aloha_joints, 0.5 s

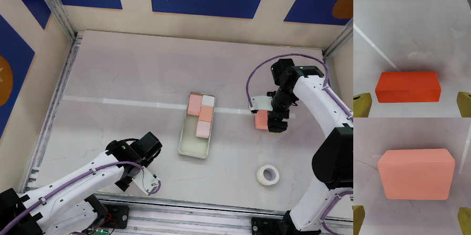R joints 7 120 96 -71 7 -79, 383 -281 61, -6 -13 -99, 100 -6 -5, 89. L joints -40 74 40 -56 -6 86, 152 204 38, 6 10 -99, -82 57 1, 85. Camera 40 59 802, 38 2 -92, 8 -100 1
[-0.691, 1.296, 0.693, -0.974, -0.113, 1.500, 0.91, 0.120, 2.086, 1.684, -1.235, 0.126, -1.376, 0.95]

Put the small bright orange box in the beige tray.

[-0.688, 1.327, 0.687, -0.934, -0.111, 1.501, 0.92, -0.002, 2.037, 1.607, -1.140, -0.218, -1.557, 0.96]
